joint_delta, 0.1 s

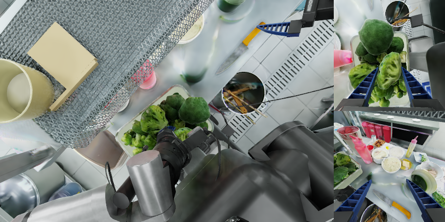R joints 44 -58 -68 -96 56 -83 27, 234 -509 289, 70 40 -59, 49 -87 0, 102. L joints -100 37 -75 -133 -93 -67 -110, 149 -69 178, -9 -30 -95, -98 19 3, 65. Camera 255 -118 752, -2 1 -100, -74 -67 1

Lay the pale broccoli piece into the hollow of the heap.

L510546496462473497413493
